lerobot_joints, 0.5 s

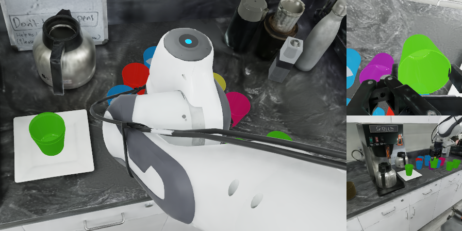R joints 5 -1 -5 -130 0 137 -10, 543 3 152, 11 0 -99, -14 99 -1, 73. Camera 178 164 854, 49 -26 -83, -24 -96 15
{"j1.pos": 4.8, "j2.pos": -0.7, "j3.pos": -4.6, "j4.pos": -130.5, "j5.pos": 0.2, "j6.pos": 136.7, "j7.pos": -9.6, "grip.pos": 83}

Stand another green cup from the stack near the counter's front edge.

{"j1.pos": 0.7, "j2.pos": -4.6, "j3.pos": -9.9, "j4.pos": -139.6, "j5.pos": 3.9, "j6.pos": 145.0, "j7.pos": -21.4, "grip.pos": 38}
